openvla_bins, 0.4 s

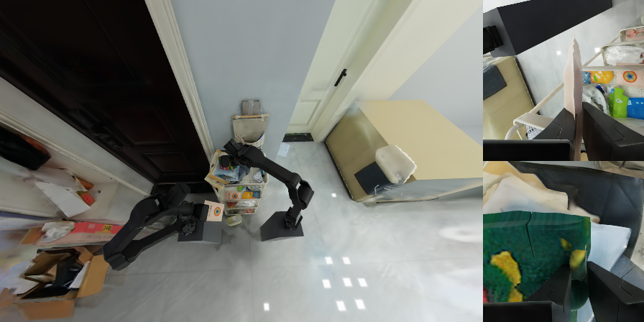R -30 -4 774, -23 2 97, 97 -11 23, 7. L -163 227 615, 60 34 72, -78 8 62, 2. Camera 1094, 0 -53 -85

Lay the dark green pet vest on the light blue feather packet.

128 130 131 126 128 131 0 128 128 128 128 128 128 0
